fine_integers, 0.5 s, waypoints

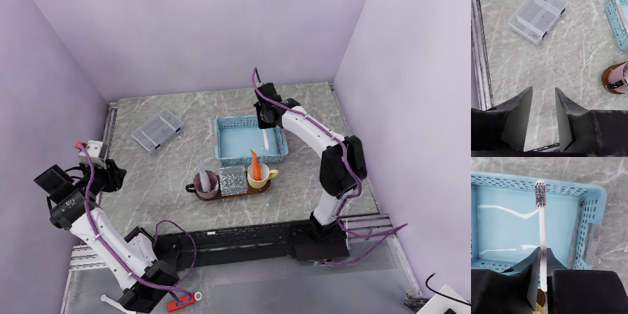R 409 -154 157, 60 5 -80, 9 -100 0, 9. L 207 347 261, 85 -21 -48, -23 -97 2, 34. Camera -148 -1 940, 47 -3 -88, -10 -100 -2
40888,-15368,15679,-29495,-1267,-9917,897,20735,34734,26057,25733,-2927,15267,3367

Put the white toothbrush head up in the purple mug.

38383,-8148,26645,-25429,-4228,-15698,0,20733,34734,26057,25734,-2915,15252,3404
